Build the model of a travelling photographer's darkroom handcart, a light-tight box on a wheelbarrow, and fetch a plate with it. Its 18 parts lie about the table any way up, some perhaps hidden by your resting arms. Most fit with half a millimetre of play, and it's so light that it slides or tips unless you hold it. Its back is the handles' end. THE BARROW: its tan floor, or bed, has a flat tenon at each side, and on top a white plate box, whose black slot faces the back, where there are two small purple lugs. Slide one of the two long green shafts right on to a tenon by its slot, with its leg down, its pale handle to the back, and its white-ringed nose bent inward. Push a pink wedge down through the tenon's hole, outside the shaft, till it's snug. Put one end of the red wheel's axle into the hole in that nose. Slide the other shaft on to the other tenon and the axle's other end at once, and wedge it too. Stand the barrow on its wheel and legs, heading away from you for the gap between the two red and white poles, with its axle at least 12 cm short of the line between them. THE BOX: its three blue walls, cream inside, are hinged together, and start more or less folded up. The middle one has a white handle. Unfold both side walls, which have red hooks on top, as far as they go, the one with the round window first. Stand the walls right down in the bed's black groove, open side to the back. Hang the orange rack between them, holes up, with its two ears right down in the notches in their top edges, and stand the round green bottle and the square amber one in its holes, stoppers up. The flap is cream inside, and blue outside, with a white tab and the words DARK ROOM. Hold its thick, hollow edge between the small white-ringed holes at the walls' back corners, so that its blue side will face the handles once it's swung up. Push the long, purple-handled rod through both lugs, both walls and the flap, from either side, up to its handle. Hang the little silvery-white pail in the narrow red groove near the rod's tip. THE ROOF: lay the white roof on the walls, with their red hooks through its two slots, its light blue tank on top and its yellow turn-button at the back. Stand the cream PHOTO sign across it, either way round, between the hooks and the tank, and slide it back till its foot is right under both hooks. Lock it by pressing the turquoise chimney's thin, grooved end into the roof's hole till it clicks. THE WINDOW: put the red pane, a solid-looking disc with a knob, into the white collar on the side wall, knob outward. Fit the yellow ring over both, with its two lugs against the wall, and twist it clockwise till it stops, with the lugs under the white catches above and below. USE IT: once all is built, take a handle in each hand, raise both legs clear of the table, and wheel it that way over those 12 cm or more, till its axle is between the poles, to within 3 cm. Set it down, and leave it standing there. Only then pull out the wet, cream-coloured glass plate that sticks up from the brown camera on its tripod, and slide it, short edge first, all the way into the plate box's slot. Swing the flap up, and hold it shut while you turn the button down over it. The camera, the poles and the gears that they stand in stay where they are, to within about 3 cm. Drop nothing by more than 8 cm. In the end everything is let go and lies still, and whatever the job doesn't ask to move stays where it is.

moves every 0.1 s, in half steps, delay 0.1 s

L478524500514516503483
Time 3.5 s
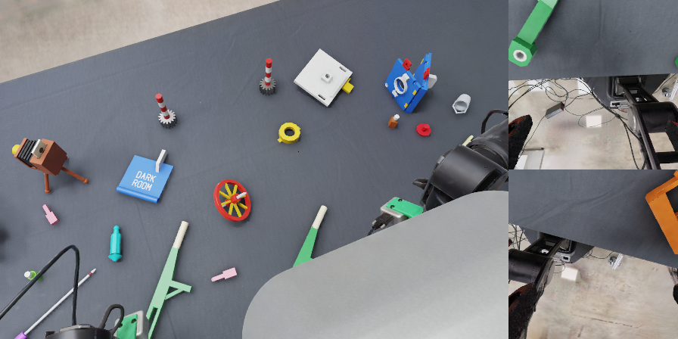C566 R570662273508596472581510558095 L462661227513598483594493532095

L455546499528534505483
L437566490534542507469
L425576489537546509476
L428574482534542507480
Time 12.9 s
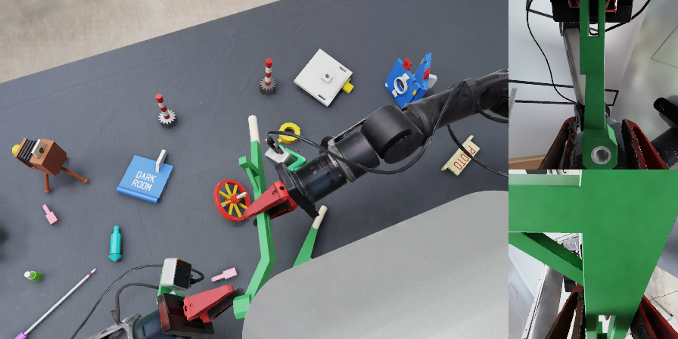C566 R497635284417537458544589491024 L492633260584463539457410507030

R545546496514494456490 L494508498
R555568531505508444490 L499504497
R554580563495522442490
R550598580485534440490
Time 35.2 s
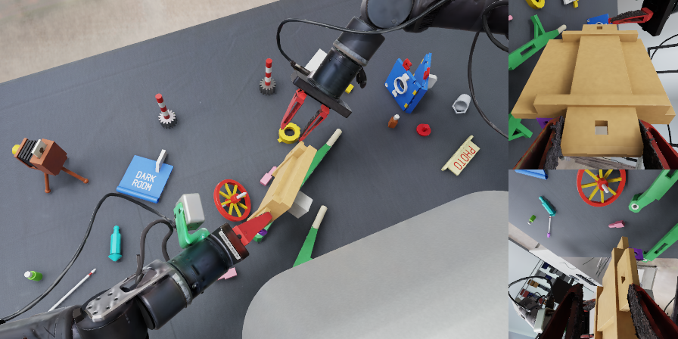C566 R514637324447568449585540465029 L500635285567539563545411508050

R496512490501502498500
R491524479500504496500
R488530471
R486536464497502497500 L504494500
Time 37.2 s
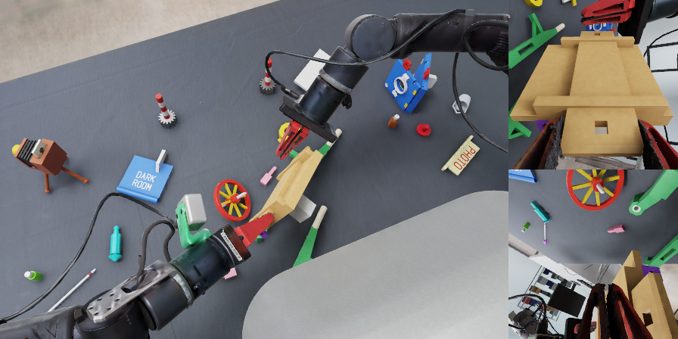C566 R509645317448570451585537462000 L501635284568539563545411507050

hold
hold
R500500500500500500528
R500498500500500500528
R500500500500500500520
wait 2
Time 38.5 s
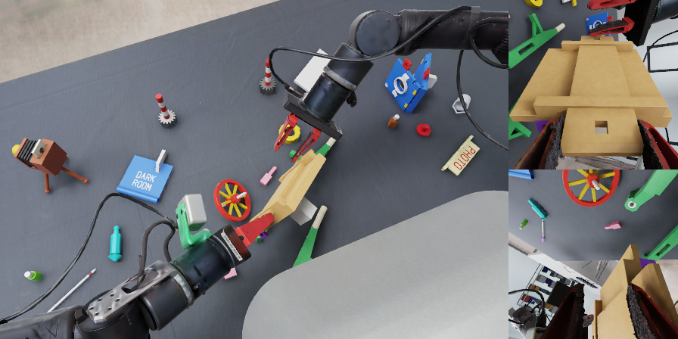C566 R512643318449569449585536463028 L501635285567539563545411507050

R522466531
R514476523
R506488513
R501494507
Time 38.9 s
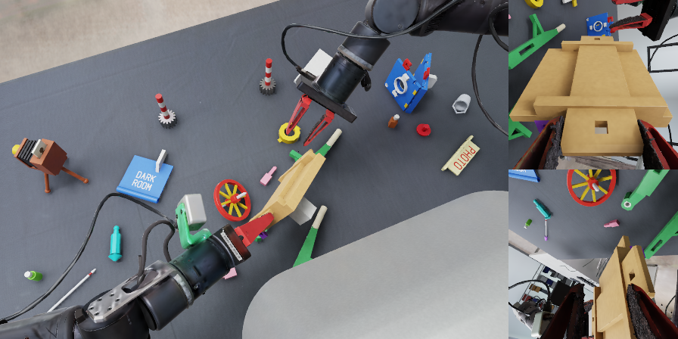C566 R516638322448569450585536462028 L501635285567539563545411507050

R500496504
R500498504
R499498504
R499498504
R499498504
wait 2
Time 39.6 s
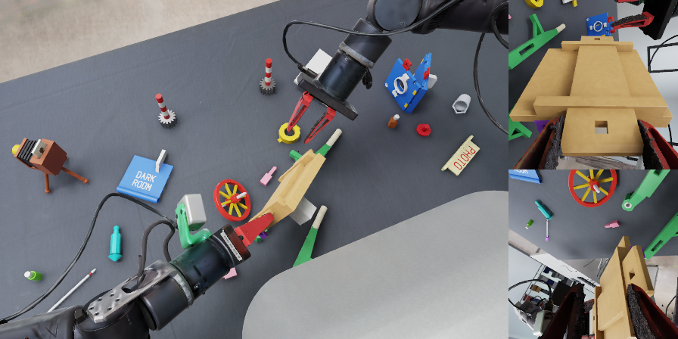C566 R517637323448569450585537462028 L501635285567539563545411507050

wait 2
R491486479483496489500 L493466484480498490490
R484474459463494479500 L489434470463494479490
R475476455465492479500 L486424471471494482490
R476484462472492484500 L486440477479496487490
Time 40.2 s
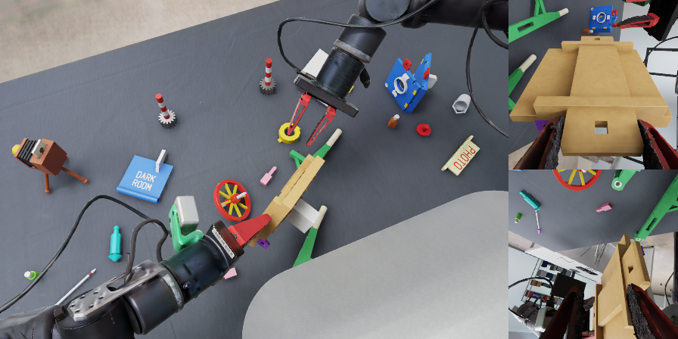C566 R516634319455565439588523459028 L500628281570542558535410524050

R489494480484496491500 L492470488488498493490
R494500493 L497486497
hold
hold
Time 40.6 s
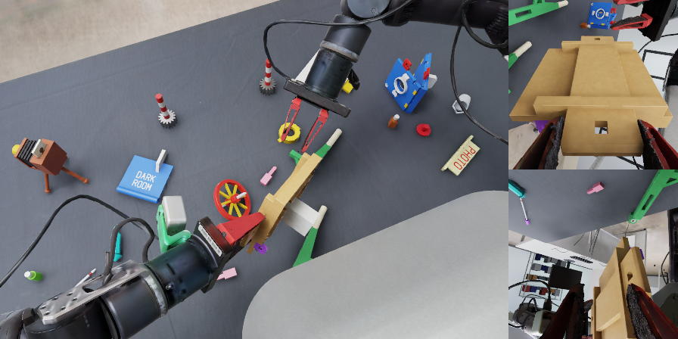C566 R514632316460561432590515460028 L498622279571543556531410531050

hold
hold
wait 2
R502514484496508499500
R508526471493518497500
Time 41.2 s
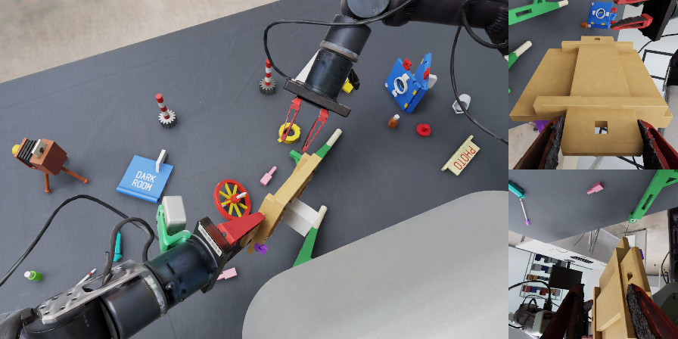C566 R513632315459561432590514458028 L498622279571543556531410531050

R515538457486522497500
R519544454484524496500
R514540456488516497495
R507532462492510499495 L497500503
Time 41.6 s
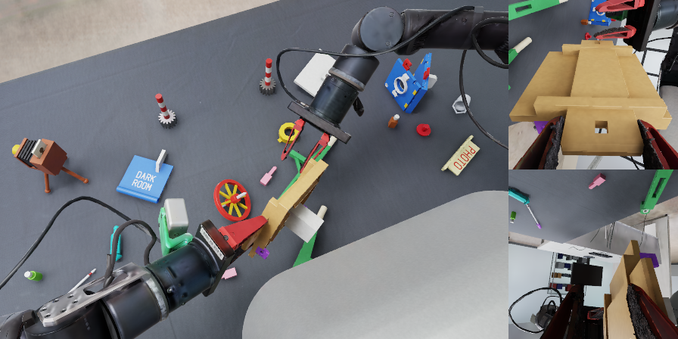C566 R514637308450556434582508444027 L499622277572543555531410531050

R500520474 L497500503
R497514480 L497502503
R498508488
R501504492
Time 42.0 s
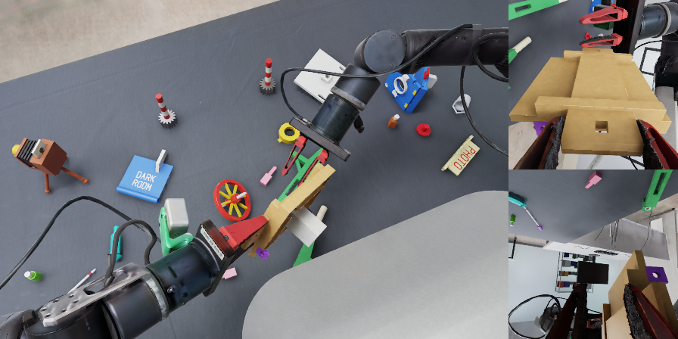C566 R514641304447555435580506440024 L499621278572543555531410531050

R502504494500498500477
R502502494500498500477
R501502496500498500490
L504502495
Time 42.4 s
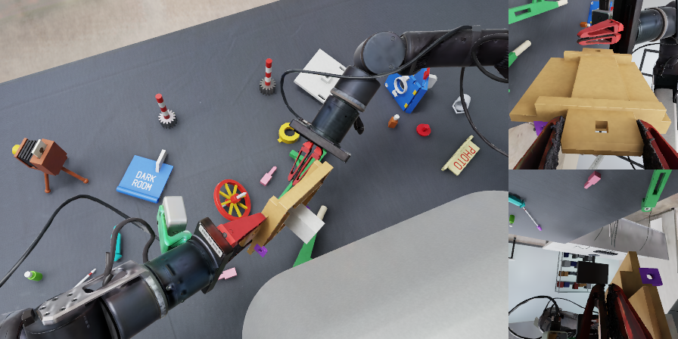C566 R514641304448555435580506441000 L499621278571543556531410531050

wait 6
R500500500502500501528
R500500500502500501528
R500500500500500500520
L497498503
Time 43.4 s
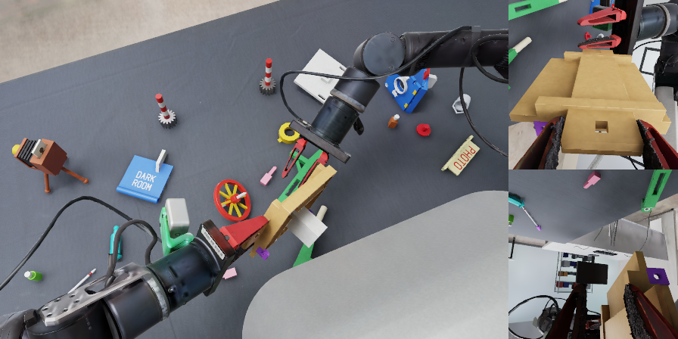C566 R514641303448555435580506441025 L499622278572543555531410531050

L497498503
L497498503
L497498503
R511488515 L497498503
R523478529 L497498503
R530470538 L497500503
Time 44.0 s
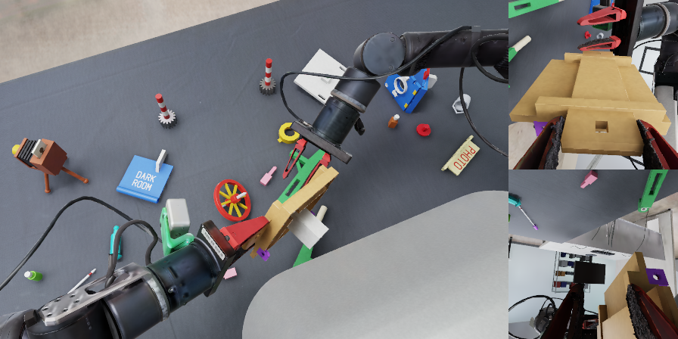C566 R515641303450555433582506443028 L500622277572543554530410531050

R531466547 L497502503
R524474538
R515480528
R507488516 L503500497
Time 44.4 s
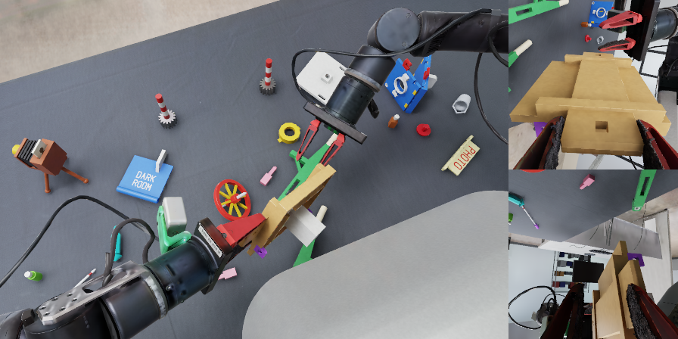C566 R520636309450555433582505443028 L498622278571543555531410531050

R502494512 L504500495
R500498506 L504500495
R500498506 L503500497
R500498506
R500498506
R500498506
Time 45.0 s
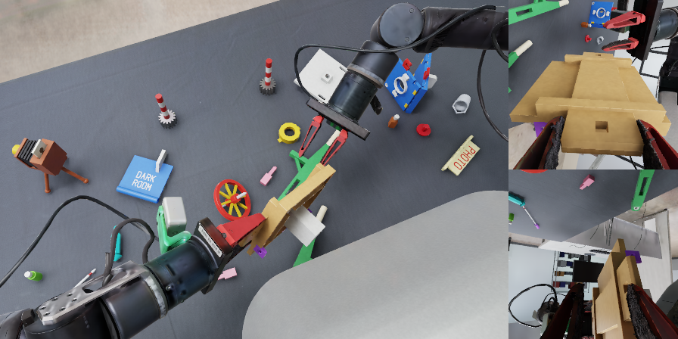C566 R521635310450555433582505443028 L498622278571544556531410531050

R500498504
hold
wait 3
R484516530512506513500 L478518511494496515490
R466534557524512527500 L456536523489490528490
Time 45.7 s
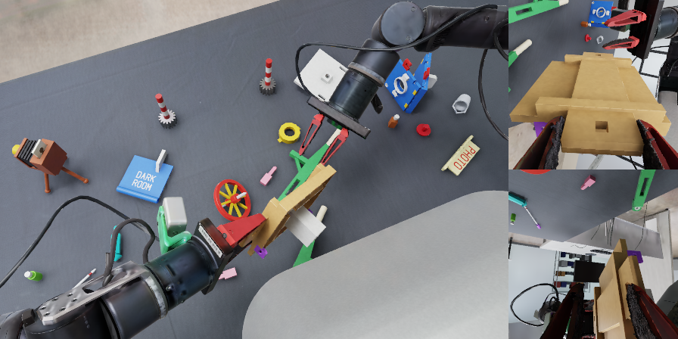C566 R520635312448555435581508442028 L498622278571545555532411532050

R449550574527520535500 L453528552494496541490
R440560573524524538500 L467512571503508546490
R452548556516520530500 L490492584512516546490
R465534533511512522500 L503486588515520543490
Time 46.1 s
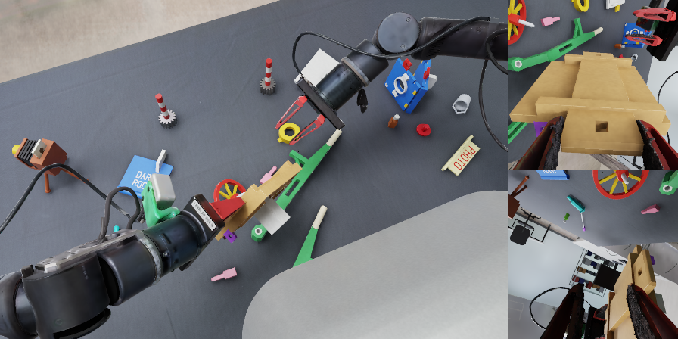C566 R510643327426550454566539436028 L490628288555564553555424534050

R480516513504504510500 L512488565511518532490
R491508501 L513494542506514522490
R494504493 L510498519504508512490
R496502494 L501498507
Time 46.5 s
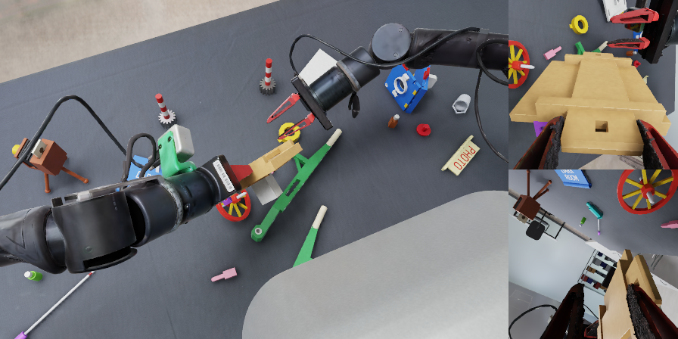C566 R507645331421546459561546436028 L491627299548571552573435521050

R496502494 L497496503
R498502495 L496496505
R497502497 L496496505
L494496504
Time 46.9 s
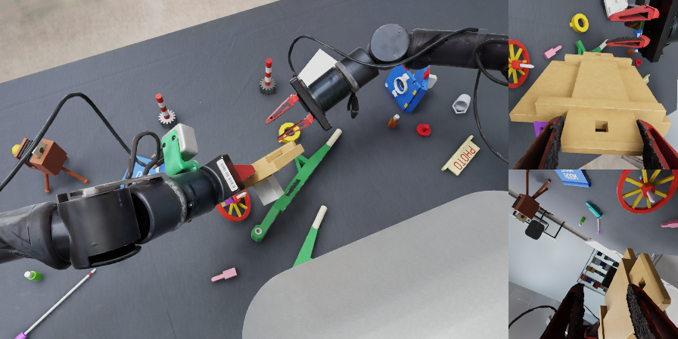C566 R507645330421546458561546436028 L492627299548571551573435521050

L497496503
hold
hold
hold
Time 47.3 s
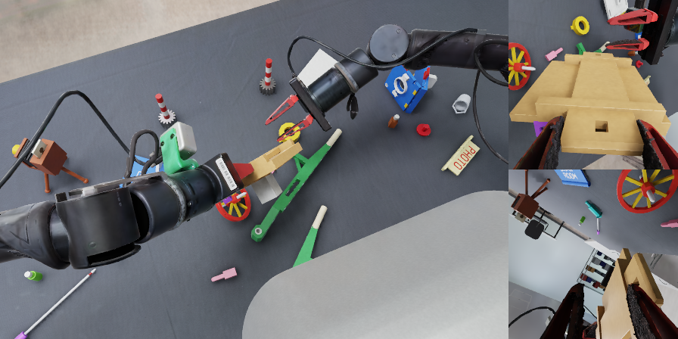C566 R507645330422546458561546436028 L491627300547571552574436521050

hold
R499512487496508499500
R499524471492514499500
R498532456488516497500
R499536459488518497500
R491532458492510499495
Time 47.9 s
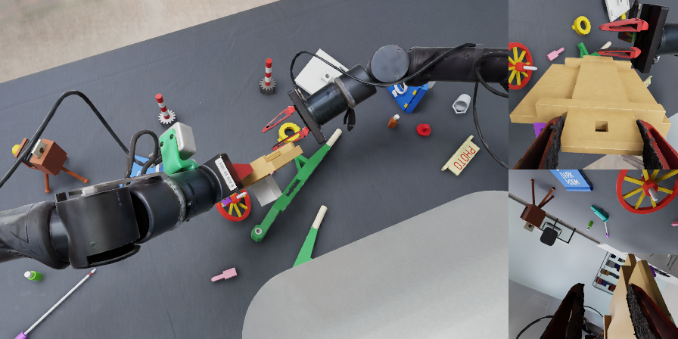C566 R505649327417544466553542426028 L491627299547572551574436521050

R487528462494504500495 L500498504
R484518474
R487514480
R492508484
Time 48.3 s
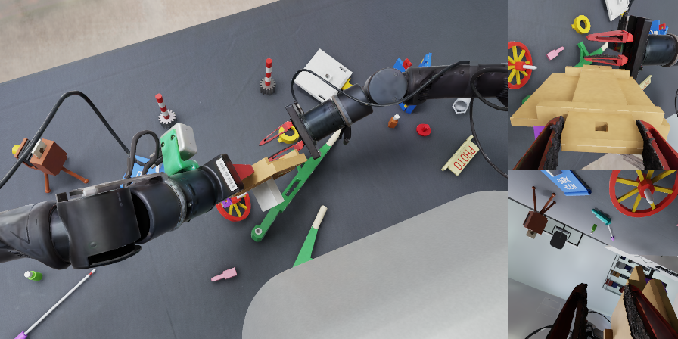C566 R503653323415543469549540422023 L491627299547572551574436521050

R496506488
R499504491499498497477
R499504491499498497477
R499502491498498499490 L500504494
